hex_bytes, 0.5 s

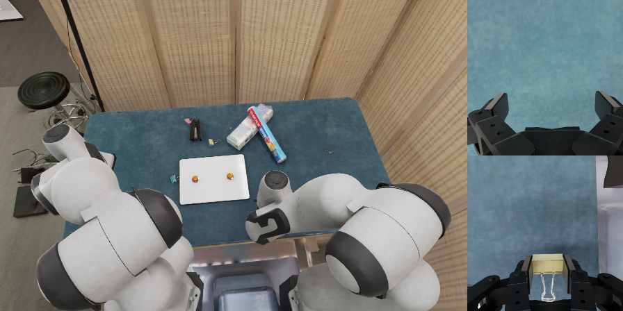R 130 1071 362, 0 100 0, 1 0 -100, 29. L -453 930 426, 0 100 0, -4 0 -100, 85. Camera 1128, 1 86 51, 100 -1 0

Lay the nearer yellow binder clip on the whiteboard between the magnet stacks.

6096536E67F58157C1FFF800800800800800800000
